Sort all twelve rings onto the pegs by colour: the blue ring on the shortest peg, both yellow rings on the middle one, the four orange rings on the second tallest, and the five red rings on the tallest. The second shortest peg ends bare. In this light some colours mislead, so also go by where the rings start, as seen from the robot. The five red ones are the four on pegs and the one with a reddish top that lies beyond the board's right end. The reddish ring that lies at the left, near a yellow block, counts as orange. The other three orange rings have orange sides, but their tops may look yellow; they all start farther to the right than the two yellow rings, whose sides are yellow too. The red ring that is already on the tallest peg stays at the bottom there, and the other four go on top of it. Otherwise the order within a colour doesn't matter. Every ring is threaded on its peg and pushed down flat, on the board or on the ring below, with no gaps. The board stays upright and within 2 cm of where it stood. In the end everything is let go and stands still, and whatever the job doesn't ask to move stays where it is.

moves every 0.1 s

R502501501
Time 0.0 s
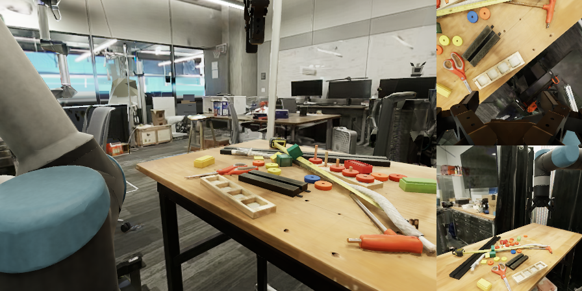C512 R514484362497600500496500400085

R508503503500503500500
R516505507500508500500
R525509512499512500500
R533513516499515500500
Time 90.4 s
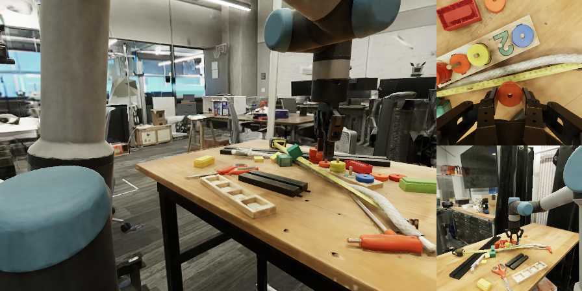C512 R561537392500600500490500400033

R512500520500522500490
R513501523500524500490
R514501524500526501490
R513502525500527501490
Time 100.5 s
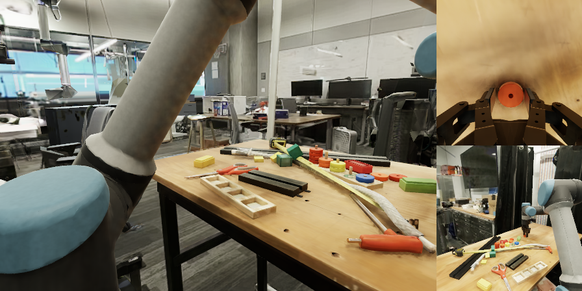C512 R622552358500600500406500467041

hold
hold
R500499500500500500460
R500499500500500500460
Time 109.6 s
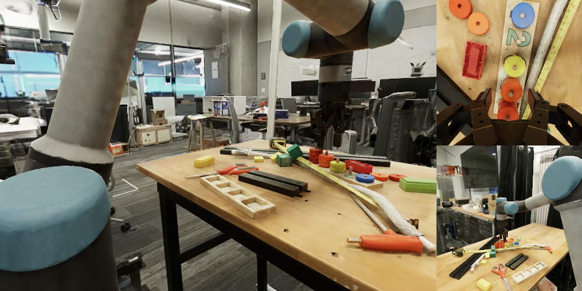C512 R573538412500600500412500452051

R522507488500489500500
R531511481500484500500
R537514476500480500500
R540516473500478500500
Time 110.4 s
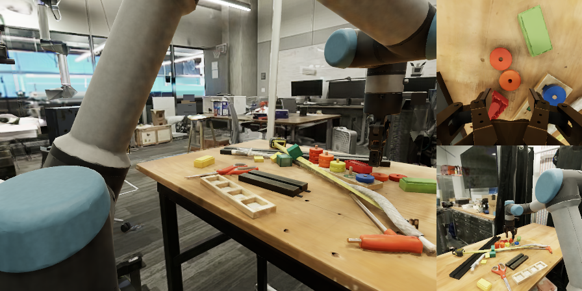C512 R594544397500600500439500421051

R509507493500495500500
R503505498
R501505500
R501505500
R501504500
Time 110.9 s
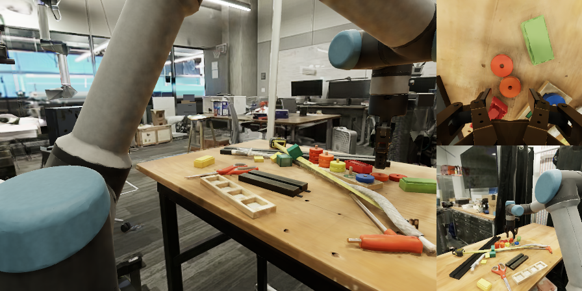C512 R596545396500600500442501418051

R500504500
R500503500
R500502500
hold
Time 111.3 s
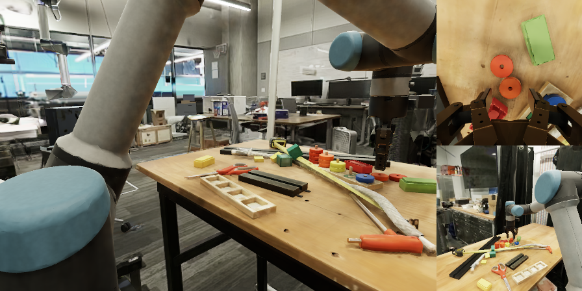C512 R597546396500600500442500418051

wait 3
R500505500
R500509500
R500512499
R499512499
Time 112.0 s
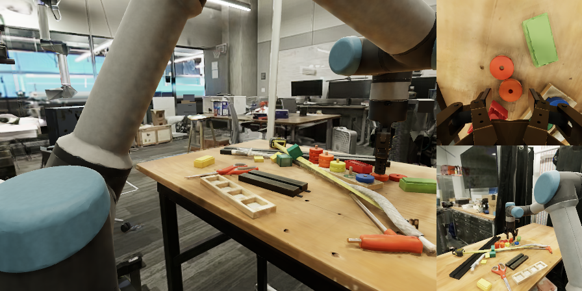C512 R597549396500600500442500418051

R499511499
R499510500
R499508500
R499507500
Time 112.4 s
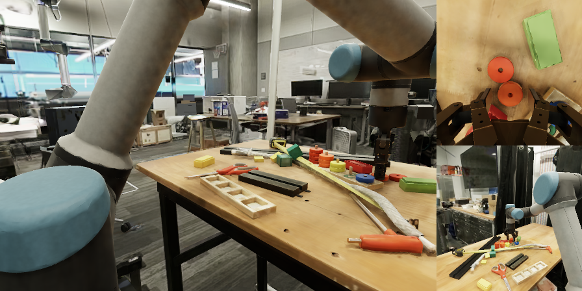C512 R597552396500600500442500418051

R499504500500500500491
R499502500500500500491
R499501500500500500492
hold
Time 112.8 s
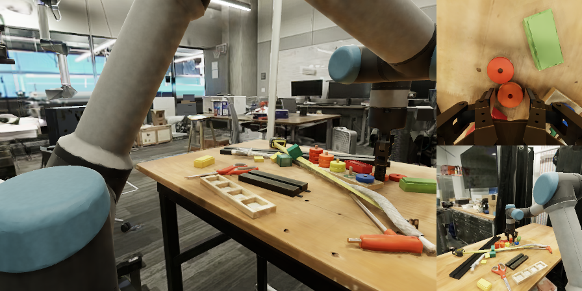C512 R597553396500600500442500418042

hold
hold
R500500500500500500460
R500500500500500500460
R500500500500500500460
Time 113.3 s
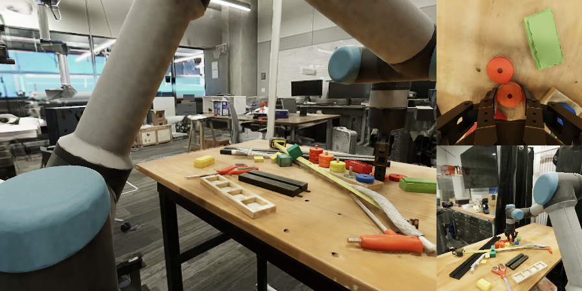C512 R597553396500600500442500418033

R499499500500500500467
R499499500500500500467
R499499500500500500467
R500492500
R500485500
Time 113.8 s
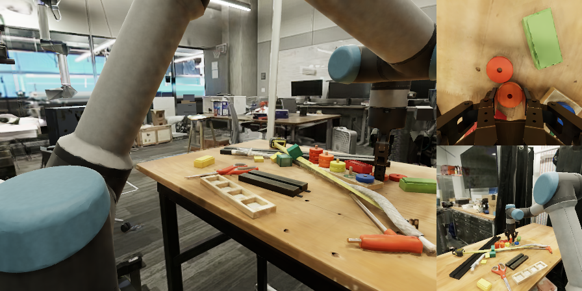C512 R596552396500600500442500418033

R496473503
R493465505
R487462511500508500490
R483464514500516500490
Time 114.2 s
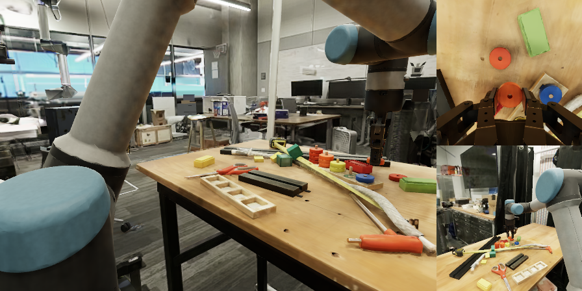C512 R593541398499600500438499421033

R487477511500514499490
R495487505500506499490
R501495501
R501495501
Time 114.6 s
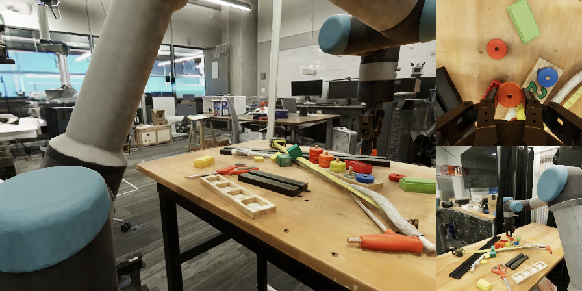C512 R591538399499600500431499427033

R501497501
R501497501
R501497501
R500498500
hold
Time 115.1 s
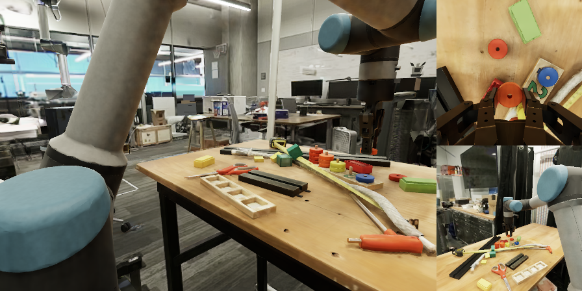C512 R591537400499600500431500427033

hold
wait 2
R498500502500502500490
R492500506500506500490
R484501513500511500490
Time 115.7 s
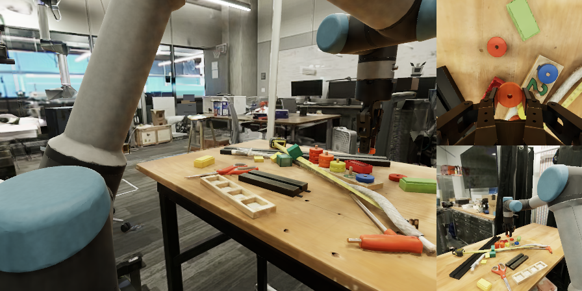C512 R589537401500600500428500430033

R476501518500516500490
R471502522500520500490
R468502523500522500490
R468503522500521500490
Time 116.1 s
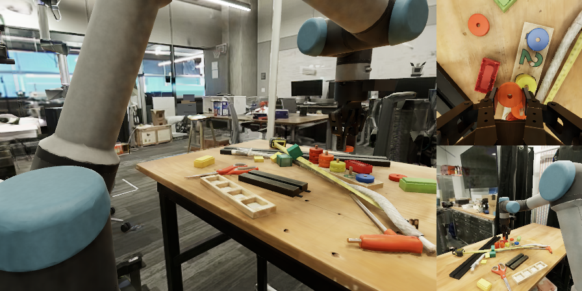C512 R579537409500600500413500450033

R470502519500519500490
R475502514500515500490
R484502509500510500490
R492502504500505500490
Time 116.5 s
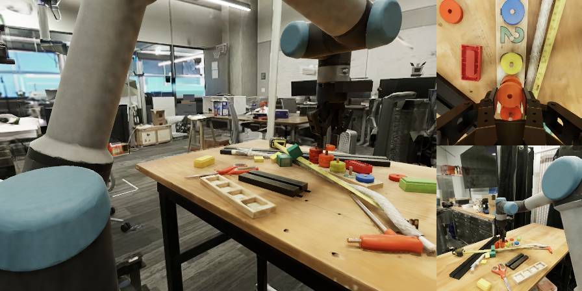C512 R571538414500600500406500466033

R498501501
hold
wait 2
R499502499
R499503499
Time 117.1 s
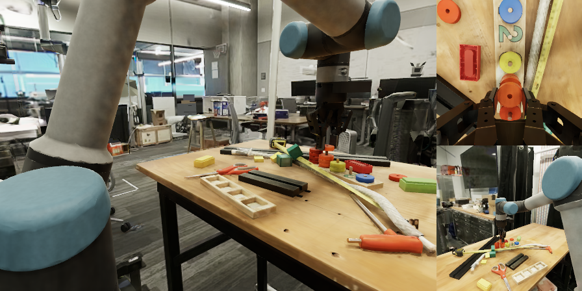C512 R571538414500600500406500467033

R499503499
R500503499
R500503499
R500503499
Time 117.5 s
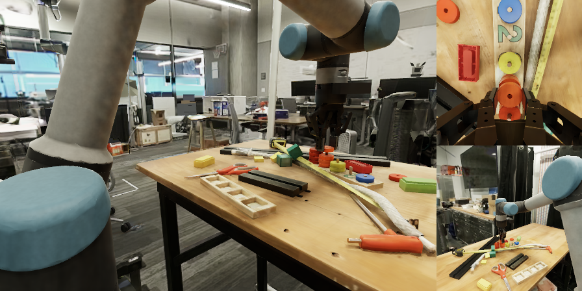C512 R571539414500600500406500467033

R500503500
R500503500
R500503499
R500504499
R500504499
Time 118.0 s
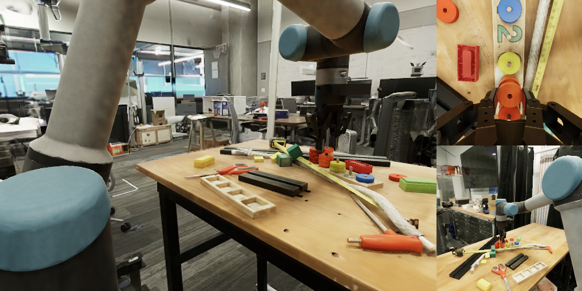C512 R571539414500600500406500467033

R501503500
R500504500
R500504500
R500505499
R501505500
R500505500
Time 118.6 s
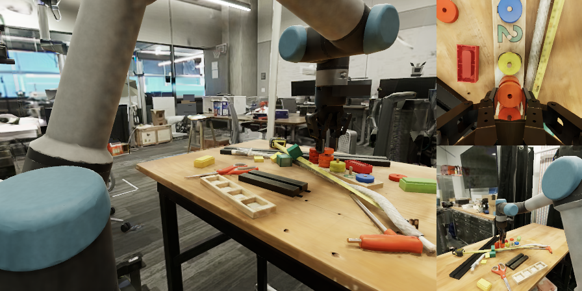C512 R571540414500600500406500467033

R500504500
R500503500
R500503500
R500503500
hold
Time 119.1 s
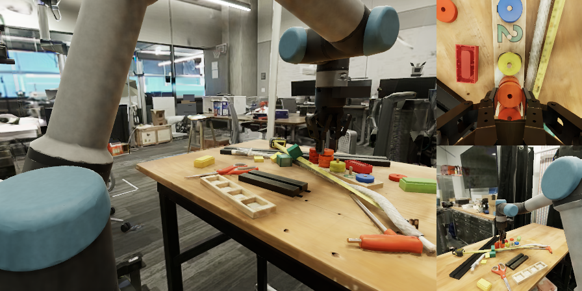C512 R571540414500600500406500467033

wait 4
R500502500
R500503500
R500502500500500500514
R500501500500500500510
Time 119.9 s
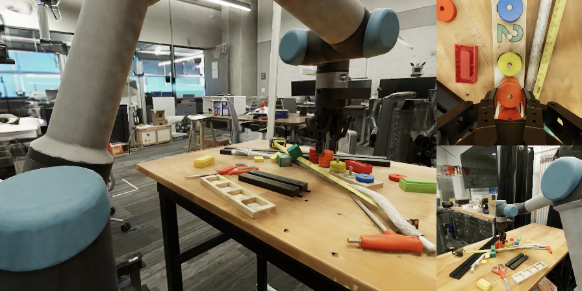C512 R571541414500600500406500467035

R500500500500500500510
R500500500500500500505
R500495500
R500490500
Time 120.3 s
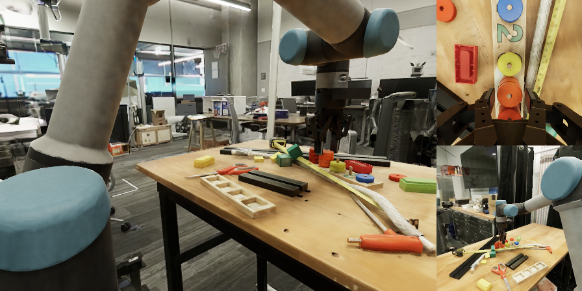C512 R571541414500600500406500467042

R506484496500500500508
R513480493500500500508
R512484494500500499508
R506490497
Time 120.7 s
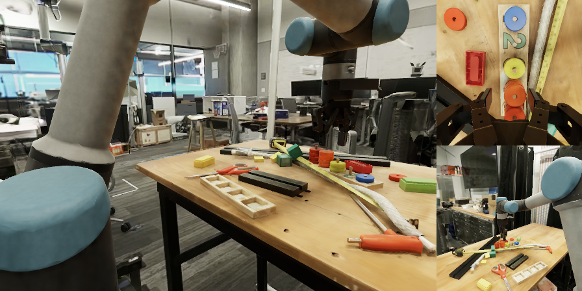C512 R574536412499600500406499467051

R501497500
R500496500
R500496500
R500496500
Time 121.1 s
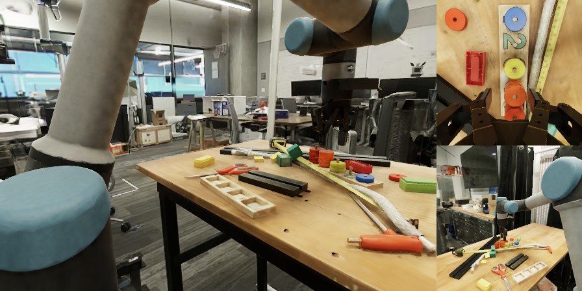C512 R574536412500600500406500467051

R500497500
R500498500
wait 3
R535509484
R597530448
R589528452
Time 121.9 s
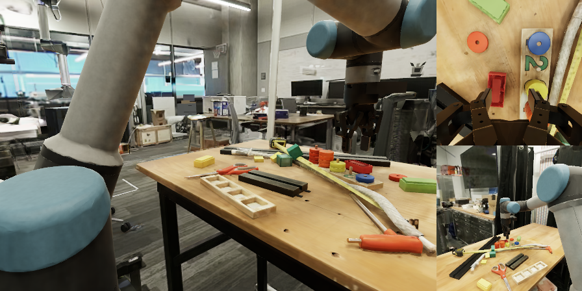C512 R592541402500600500406500467051

R579530449
R531515478
R525512482
R500503500
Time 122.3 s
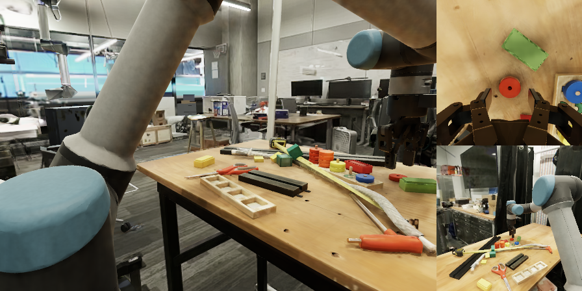C512 R606546393500600500406500467051

R500503500
R500503500
R500503500
R500503500
R500502500
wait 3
R500505500
R500509500
R500512500
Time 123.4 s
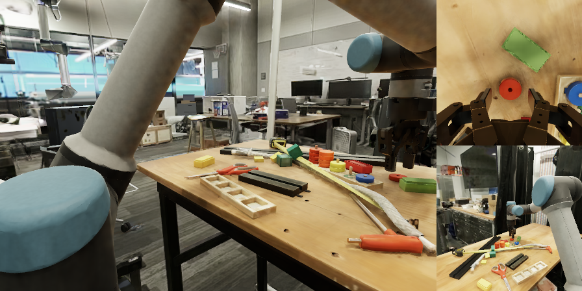C512 R606547393500600500406500467051

R500513500
R500512500
R499511500
R499507500
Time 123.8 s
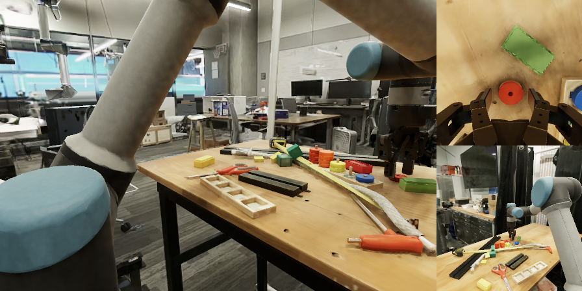C512 R606551393500600500406500467051

R499506500
R500503500500500501490
R499503500500500501490
R500501500500500500491
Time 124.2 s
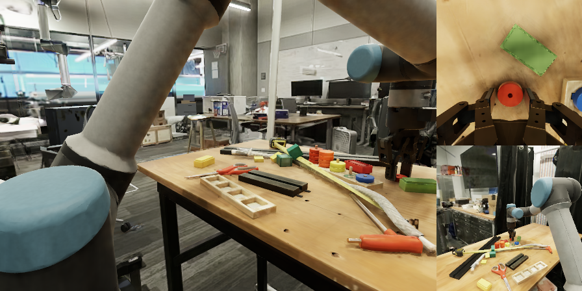C512 R606553393500600500406500467041

hold
hold
hold
R499500500500500500460
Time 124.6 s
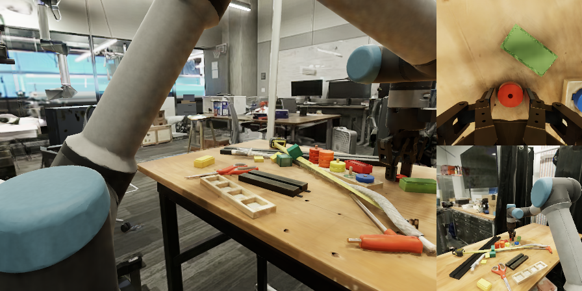C512 R606553393500600500406500467040

R499500500500500500460
R500499500500500500460
R500498500500500500467
R500498500500500500467
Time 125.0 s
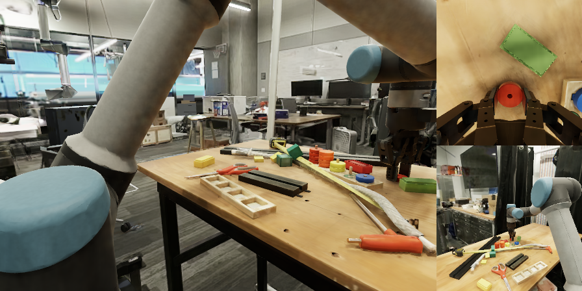C512 R606553393500600500406500467033

R500499500500500500467
R500490500
R500482500
R495468504
R491460508
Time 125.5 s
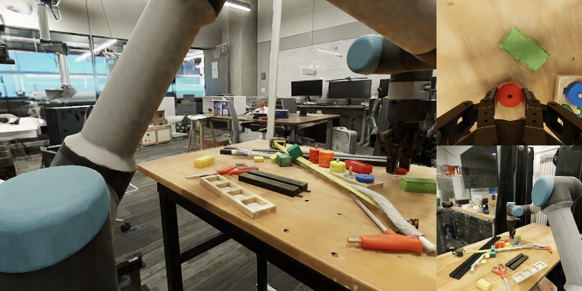C512 R605546394499600500406499467033

R483456514
R479459518
R485474513
R494487506
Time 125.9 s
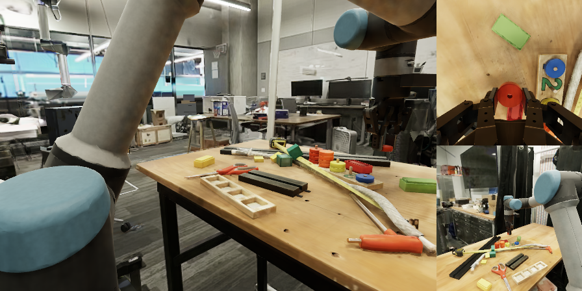C512 R599535399499600500406499467033

R501496500
R501496501
R500496501
R500497500
R500498500
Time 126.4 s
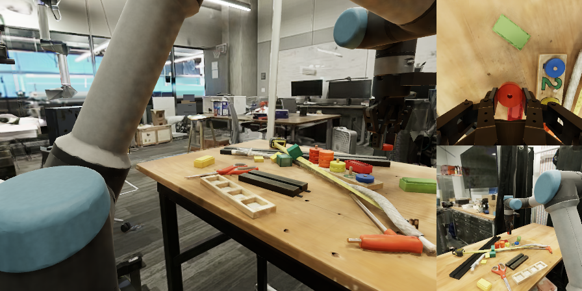C512 R599535399500600500406500467033

hold
hold
R482500518
R439501554
R399503582
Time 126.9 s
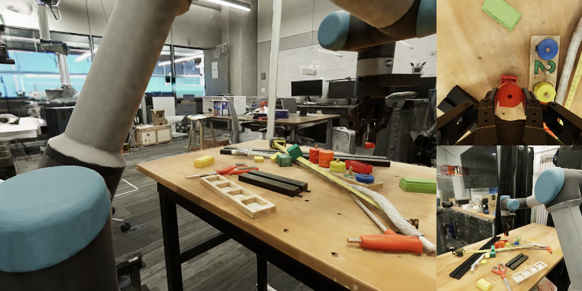C512 R587535410500600500406500467033

R402502572
R445502537
R484501509
hold
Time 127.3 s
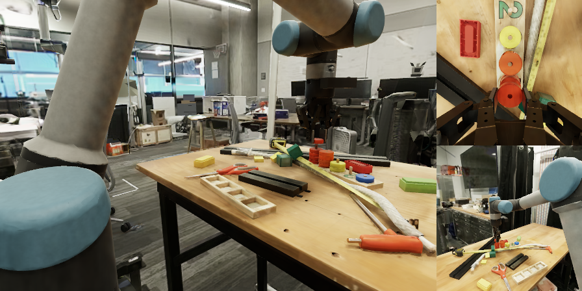C512 R567535423500600500406500467033

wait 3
R500502499
R500503499
R500503499
R500503500
R500503500
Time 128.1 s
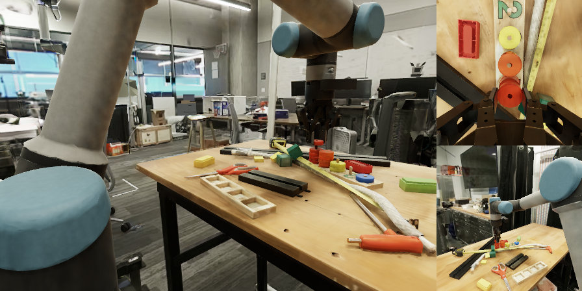C512 R567536423500600500406500467033

R500503500
R500503500
R500503500
R500503500
R500503500
R500503500
R500503500
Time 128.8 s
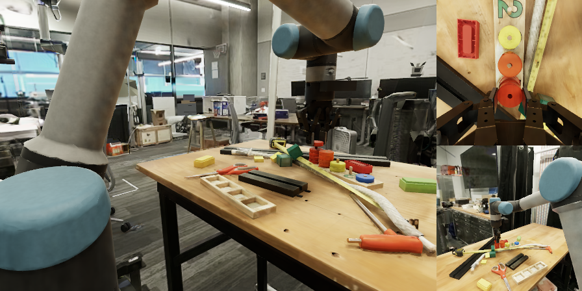C512 R567537423500600500406500467033

R500503500
R500503500
R500503500
R500503500
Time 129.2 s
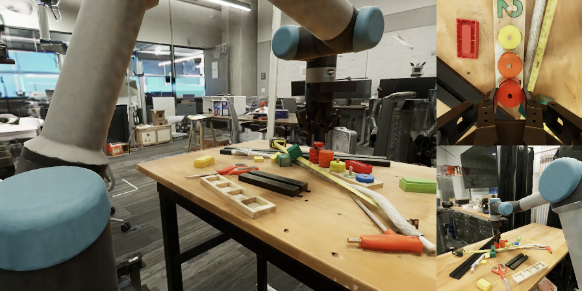C512 R567538423500600500406500467033

R500502500
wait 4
R500503500
R500505500
R500505500
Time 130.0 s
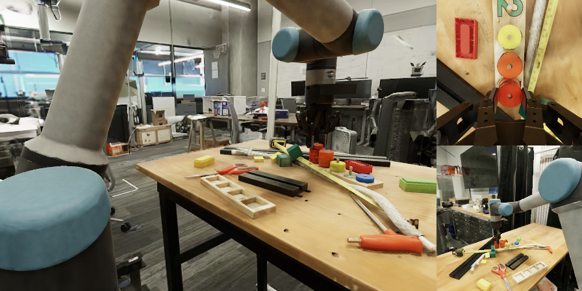C512 R567539423500600500406500467033

R500503500
R500501500500500500514
R500501500500500500510
R500501500500500500510
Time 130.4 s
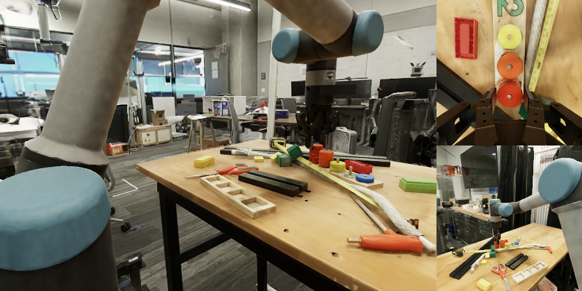C512 R567539423500600500406500467041

hold
R500492500
R500484500
R502464495500500500508
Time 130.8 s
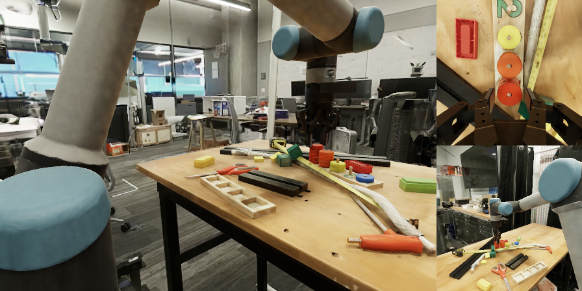C512 R567538423499600500406499467043

R504449491501500500508
R509440478501500499507
R512444468
R516450457
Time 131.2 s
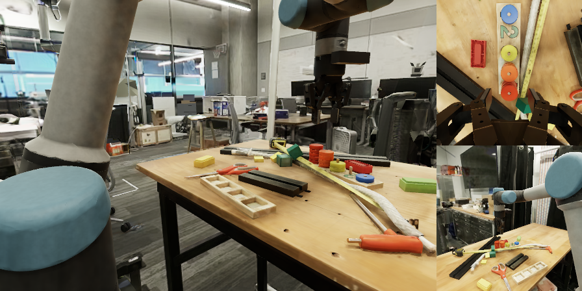C512 R570519414499600500406499467051

R517454453
R511470468
R505483486
R500493500
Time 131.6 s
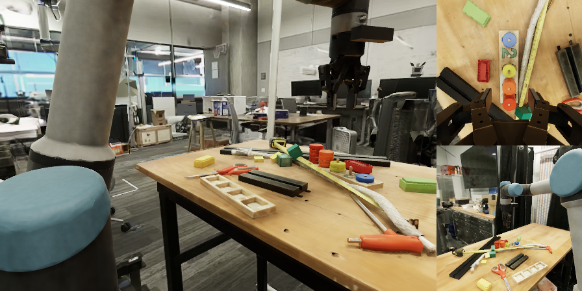C512 R574511404499600500406499467051

R500494500
R500495500
R500495500
R500496500
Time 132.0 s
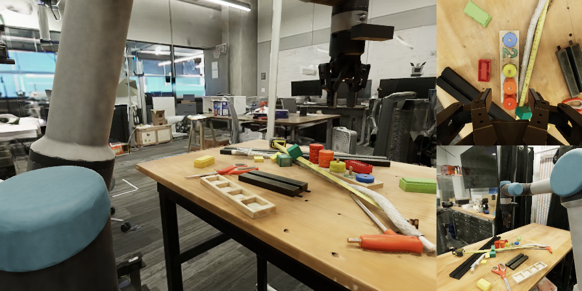C512 R574510405500600500406500467051

R499497500
hold
hold
hold
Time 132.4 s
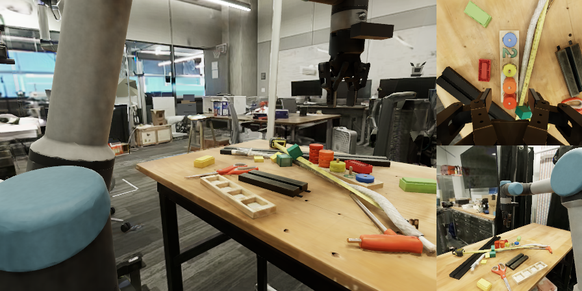C512 R574510404500600500406500467051

hold
hold
hold
hold
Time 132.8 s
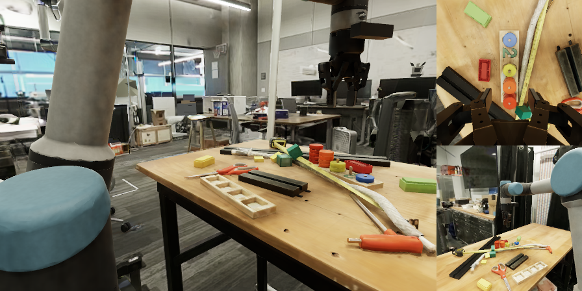C512 R574510404500600500406500467051

hold
hold
hold
hold
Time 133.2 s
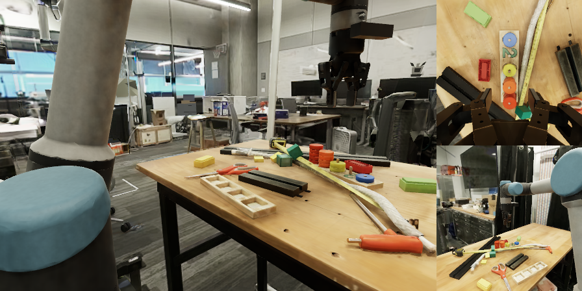C512 R574510404500600500406500467051

hold
hold
hold
hold
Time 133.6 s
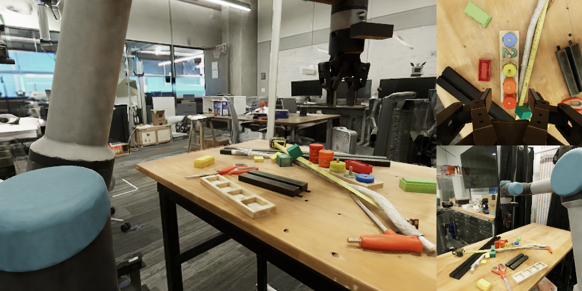C512 R574510405500600500406500467051

done
